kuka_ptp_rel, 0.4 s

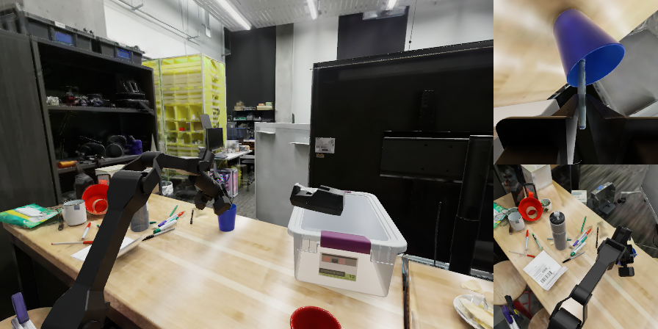R joints 16 129 113 -31 23 -126, 588 96 127, 71 -20 -67, 57 73 38, 6. Camera -113 -427 442, 83 52 -19, 53 -85 0

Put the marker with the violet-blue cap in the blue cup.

PTP_REL {A1 0.12, A2 0.14, A3 0.08, A4 -0.15, A5 0.11, A6 -0.30}
GRIP(25.1)
